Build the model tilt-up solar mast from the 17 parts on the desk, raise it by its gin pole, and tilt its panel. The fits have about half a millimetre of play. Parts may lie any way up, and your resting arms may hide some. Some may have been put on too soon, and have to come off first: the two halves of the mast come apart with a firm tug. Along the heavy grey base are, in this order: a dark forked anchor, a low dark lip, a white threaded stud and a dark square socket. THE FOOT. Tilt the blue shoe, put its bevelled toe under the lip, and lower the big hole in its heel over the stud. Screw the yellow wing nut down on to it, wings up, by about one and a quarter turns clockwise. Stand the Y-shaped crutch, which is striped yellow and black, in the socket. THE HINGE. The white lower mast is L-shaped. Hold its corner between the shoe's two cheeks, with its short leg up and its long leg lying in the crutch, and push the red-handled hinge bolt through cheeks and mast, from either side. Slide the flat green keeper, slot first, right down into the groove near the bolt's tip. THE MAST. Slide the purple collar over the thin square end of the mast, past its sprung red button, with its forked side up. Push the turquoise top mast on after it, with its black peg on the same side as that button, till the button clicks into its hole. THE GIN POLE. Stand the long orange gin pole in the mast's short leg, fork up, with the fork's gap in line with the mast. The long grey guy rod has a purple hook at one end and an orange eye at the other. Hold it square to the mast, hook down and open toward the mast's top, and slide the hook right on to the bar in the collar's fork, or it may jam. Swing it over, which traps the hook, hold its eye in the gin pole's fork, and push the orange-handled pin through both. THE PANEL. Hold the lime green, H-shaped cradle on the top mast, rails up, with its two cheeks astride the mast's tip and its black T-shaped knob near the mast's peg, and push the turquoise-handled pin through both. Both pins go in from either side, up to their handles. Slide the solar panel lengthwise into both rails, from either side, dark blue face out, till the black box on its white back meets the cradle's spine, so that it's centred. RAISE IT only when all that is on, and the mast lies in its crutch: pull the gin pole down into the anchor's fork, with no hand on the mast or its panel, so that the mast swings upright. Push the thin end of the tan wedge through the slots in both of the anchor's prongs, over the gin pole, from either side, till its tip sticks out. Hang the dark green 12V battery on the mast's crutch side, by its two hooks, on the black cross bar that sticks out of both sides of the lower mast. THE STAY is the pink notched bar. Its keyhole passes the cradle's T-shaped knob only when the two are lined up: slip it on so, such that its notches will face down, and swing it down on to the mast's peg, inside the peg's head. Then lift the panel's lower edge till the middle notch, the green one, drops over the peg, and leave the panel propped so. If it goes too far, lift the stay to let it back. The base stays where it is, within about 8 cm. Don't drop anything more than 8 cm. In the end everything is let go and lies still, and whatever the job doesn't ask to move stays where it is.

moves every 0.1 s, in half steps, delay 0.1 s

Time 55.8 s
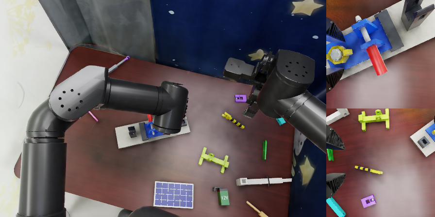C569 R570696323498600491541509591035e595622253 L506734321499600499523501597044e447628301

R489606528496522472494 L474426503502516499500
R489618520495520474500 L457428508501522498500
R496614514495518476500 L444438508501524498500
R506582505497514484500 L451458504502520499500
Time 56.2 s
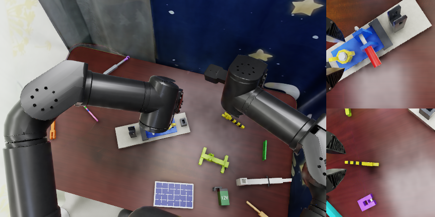C569 R568716328515598487555502584025e581632264 L500721322501600499535501593045e439618299

R504556499497508490500 L469472501502516499500
R508524500499504496500 L485486500500510500500
R502508499 L494494502
hold
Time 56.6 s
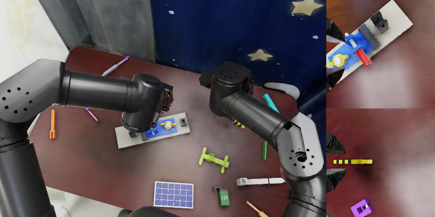C569 R568726328520597485559500581025e575640268 L495716322501600500544500590045e431613297

hold
hold
R508518498
R512538492501502498500
R513552488
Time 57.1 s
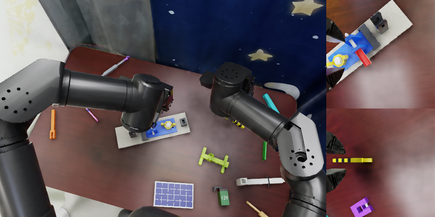C569 R569729328521597486559499581025e575641267 L495716322501600499544500590045e431613297

R509554489
R508542491
R507528494
R502512499500500500475
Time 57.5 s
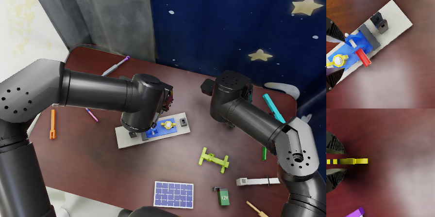C569 R571738326522597485559499581025e576647267 L495716322501600499544500590045e431613297

R500504500500500500475
R500502500498500501484
R498502499498500501493
R498502499500500500493
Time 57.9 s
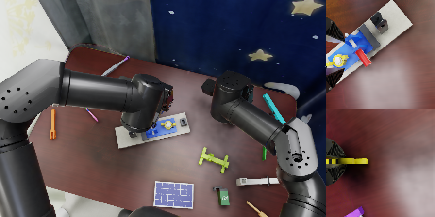C569 R572738326522597485559499580007e576648267 L495716322501600499544500590045e431613297

R498502499500500500493
R497502497
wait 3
R496482507506500505493
R494462516511498509493
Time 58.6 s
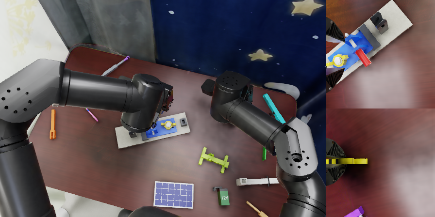C569 R571738326521597486559499580007e577647266 L495716322501600499544500590045e431613297

R483440557533500522493
R468430590554500534493
R440434594564502540493
R418444590566506539493
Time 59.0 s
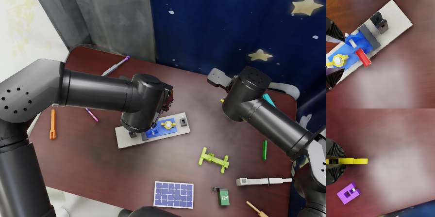C569 R566727339504599514560487579007e588649260 L495716322501600499544500590045e431613297

R395458570562510542493
R389464555559512547493
R383472519552516551493
R386474493549522555493
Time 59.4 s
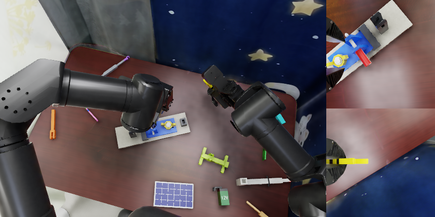C569 R545719353479579557572473564007e593670249 L495716322501600499544500590045e431613297

R391484453541528557493
R399492419534534559493
R428506396522534548493
R454518384512534536493e449584352
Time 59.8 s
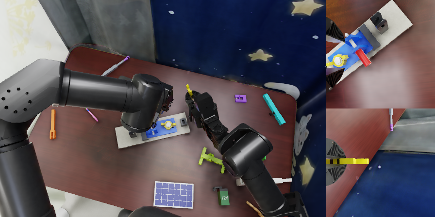C569 R524715343470547583592490539007e585699226 L495716322501600499544500590045e431613297

R477518413508524521493
R489518441503514510493
R501508475501508502493
R500502492
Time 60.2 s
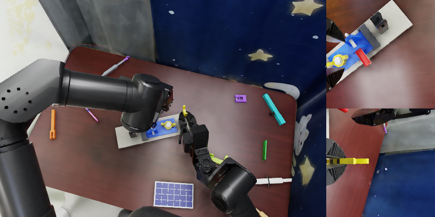C569 R519718327477539589597502524007e579710206 L495716322501600499544500590045e431613297

R504496501
R503496503
R503498503
R503498503
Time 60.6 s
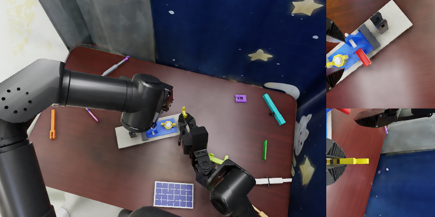C569 R519718326478539589597502523007e579710205 L495716322501600499544500590045e431613297

hold
R506510498
R507520494
R504522493
R501514496
R499508498
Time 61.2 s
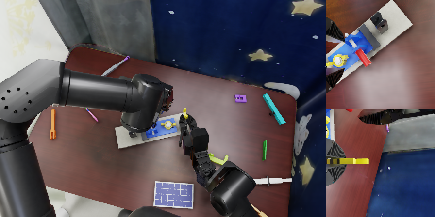C569 R520720326478539589597502523007e579710203 L495716322501600499544500590045e431613297

R499508498
R499508498
R502508499
R499512498
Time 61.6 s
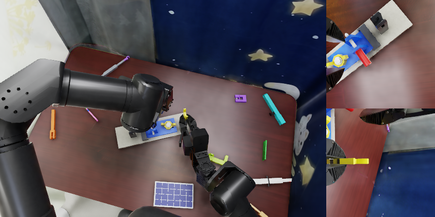C569 R520721326478539589597502523007e579710203 L495716322501600499544500590045e431613297

R499512498
R499510498
R501504498
R499504498
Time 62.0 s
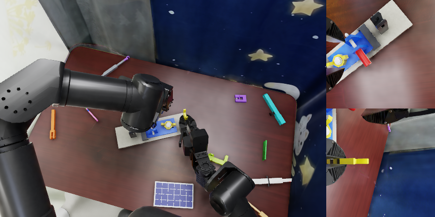C569 R520723326478539589597502523007e579710203 L495716322501600499544500590045e431613297

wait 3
R501518498
R501534498499500498493
R499532498
R501528496495500497492
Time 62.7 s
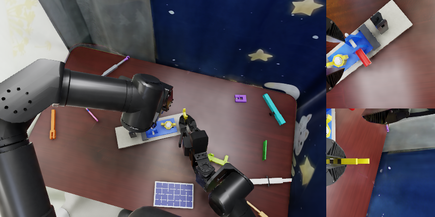C569 R520724326478537590597501523008e580710202 L495716322501600499544500590045e431613297

R501512496
R501512496
R501512496
R501512496
R501512496
R501510496
R501510496
R501510496
R501510496
R501510496
R501510496
R501500496504500501493
R499492496511502501493
R499494496506502500493
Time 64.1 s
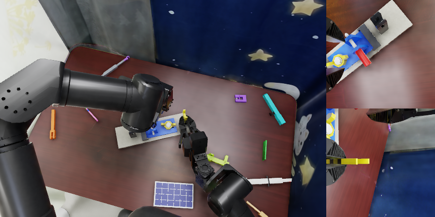C569 R520725326479536591597500523008e580710201 L495716322501600499544500590045e431613297

hold
hold
hold
R499508498
R499516498
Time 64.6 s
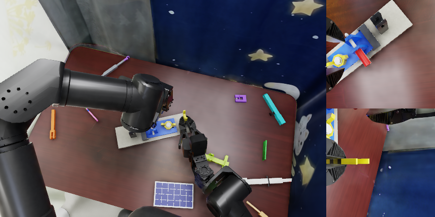C569 R520725325479534592598500522008e580710200 L495716322501600499544500590045e431613297

R499514498
R499506498
hold
hold
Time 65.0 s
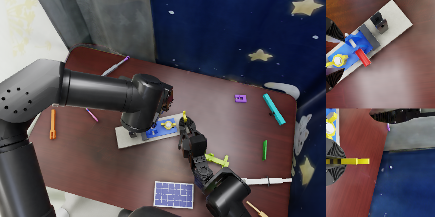C569 R520726325479534592598500522008e580710199 L495716322501600499544500590045e431613297

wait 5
R500504500
R500506500
R500506500
hold
hold
hold
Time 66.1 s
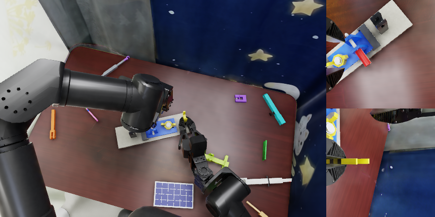C569 R520727325479534592598500522008e580710199 L495716322501600499544500590045e431613297

R500502500500500500514
R500502500500500500514
R500502500500500500511
R501490504502500501505
R501492504
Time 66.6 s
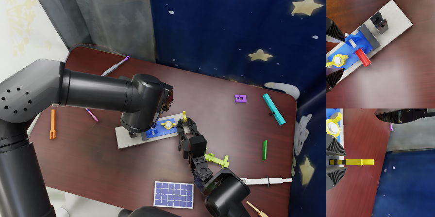C569 R520728325479535591597500522019e580710199 L495716322501600499544500590045e431613297

R501494502
R501496502
R501496502
R505488480
R509482460
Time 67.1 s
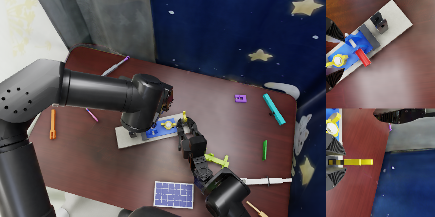C569 R520727324479534592598500522020e580710199 L495716322501600499544500590045e431613297

R485498448490484486500
R458512450484470473500
R445504453482456466520
R439508449476448461520
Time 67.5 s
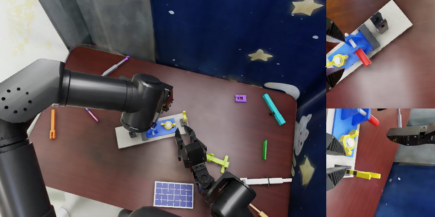C569 R516729314471545584592490537023e586706200 L495716322501600499544500590045e431613297

R453496453478444461515
R460494455479442462506
R477488463481442464500
R483486463479440464500
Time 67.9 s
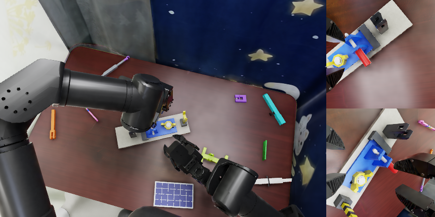C569 R506730303456569558564479574040e592697221 L495716322501600499544500590045e431613297

R500484471480442466500
R510482476479444471500
R524482483480446473500
R532480489480446475500e517354560
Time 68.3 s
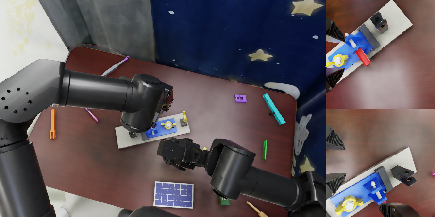C569 R504727295454586523521485597040e599673243 L495716322501600499544500590045e431613297

R542476494480446475500e508368543
R549474498479448477500
R552470501477446479500
R558468506476446482500
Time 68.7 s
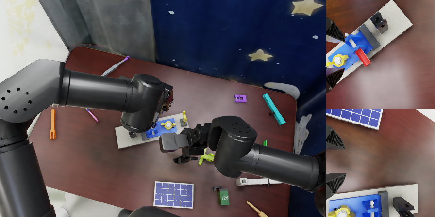C569 R512721291465593490478502597040e600649252 L495716322501600499544500590045e431613297

R565466515475450486500
R566464520476454488500
R565466525477458492500
R564466527476460497500
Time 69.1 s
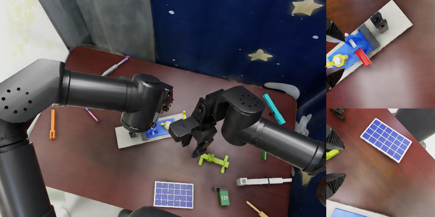C569 R524713292483591462443523579040e595641256 L495716322501600499544500590045e431613297

R563472530477464500500
R556478528480468504500
R546486522483474507500e448464530
R545490518487478506500e439444532
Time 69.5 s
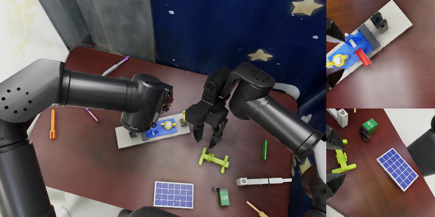C569 R536706297494583444423532555040e587641262 L495716322501600499544500590045e431613297

R551496517490480503500
R551502512492482502500
R547508505495482506500
R548508501499482504500
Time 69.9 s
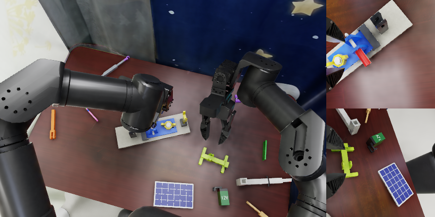C569 R543705298497578438413528540040e576633267 L495716322501600499544500590045e431613297

R554518486502478508500
R559524475504472513500
R552528464507474519500
R544530458511478518500
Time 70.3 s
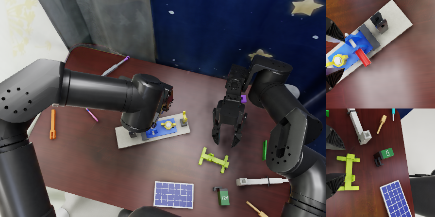C569 R554709295501580440405519524040e575633267 L495716322501600499544500590045e431613297

R538522460512482513500
R533518463511484509500
R525516466511484509500
R523516464512486511500e567496460
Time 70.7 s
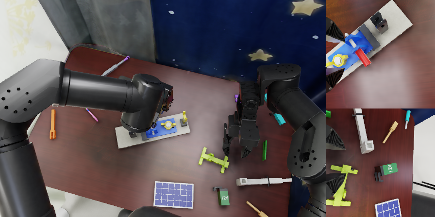C569 R562714287502585447401509511040e584630263 L495716322501600499544500590045e431613297

R526516459515486510500e583502447
R524522453518484511500
R517516458515484510500
R515512465513488509500
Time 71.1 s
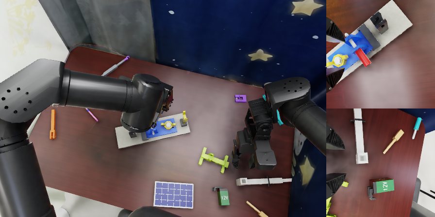C569 R569719278502591458400503501040e598629253 L495716322501600499544500590045e431613297

R505506482507494504500
R498502494
hold
hold
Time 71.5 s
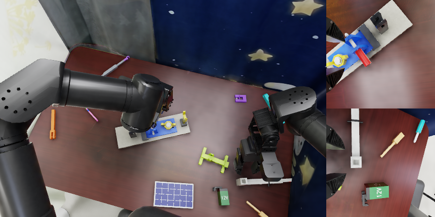C569 R571720275501592462400500497040e603629247 L495716322501600499544500590045e431613297

hold
Re486476510
Re470452517
R504496501e460442520
R506498498e454442522
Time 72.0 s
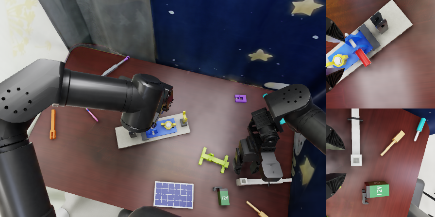C569 R569720275500592462400499497040e600624249 L495716322501600499544500590045e431613297

R512500499e446438522
R519498501e442440521
R519496501
R515496500
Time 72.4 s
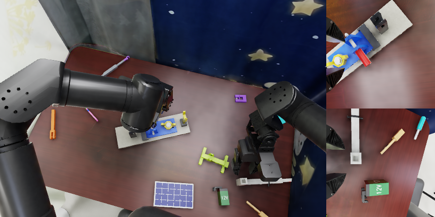C569 R569720275501592462400500497040e593617253 L495716322501600499544500590045e431613297

R506498500
hold
hold
hold
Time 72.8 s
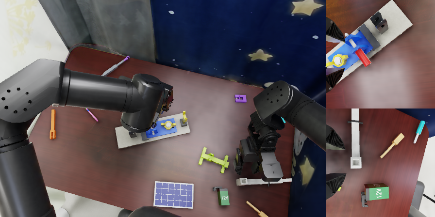C569 R571720275503592462400501497040e591614253 L495716322501600499544500590045e431613297

R497518490
R498536480499500502500
R498548471
R496552472
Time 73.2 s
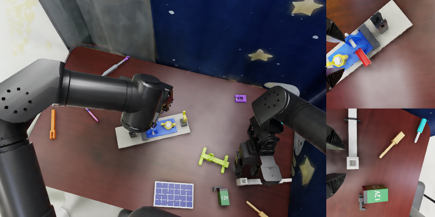C569 R571725273502592462400501497040e592616253 L495716322501600499544500590045e431613297

R494540479
R494526485
R494512495499502502460
R495504497499502502460
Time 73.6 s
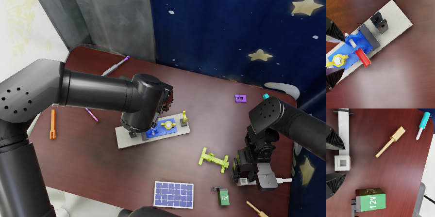C569 R571732269502592461400501497035e594619253 L495716322501600499544500590045e431613297

R496500501501500502470
R498500501501500502477
R498500501501500502477
R496500501501500502477
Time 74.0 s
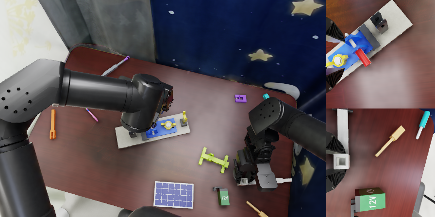C569 R571732269502592461400500497024e594620253 L495716322501600499544500590045e431613297

hold
hold
hold
hold
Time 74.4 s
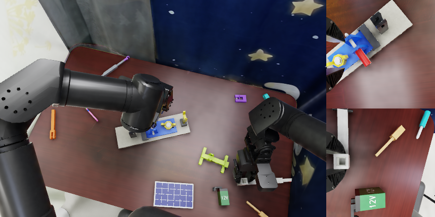C569 R571732269501592461400500497024e594619253 L495716322501600499544500590045e431613297

hold
R490482503500504500490
R481464507500508500490
R488444531499530498490
R491436548499552498490
R503442574501562496490
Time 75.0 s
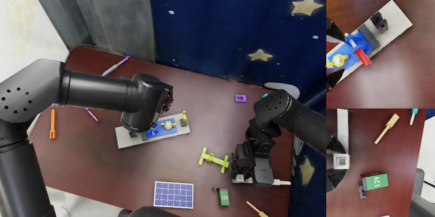C569 R565724273492592461401498514024e592615253 L495716322501600499544500590045e431613297

R504452584501564496490
R507468598500566494490
R510478605500568494490e509514502
R511494611501568496490e523530500
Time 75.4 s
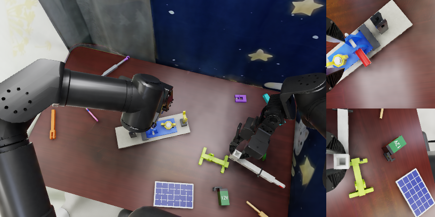C569 R563714292476592469420499560024e588611254 L495716322501600499544500590045e431613297

R502500614501570502490
R500510616500570500490
R503518618499568498490
R503526612498568499490e492540521
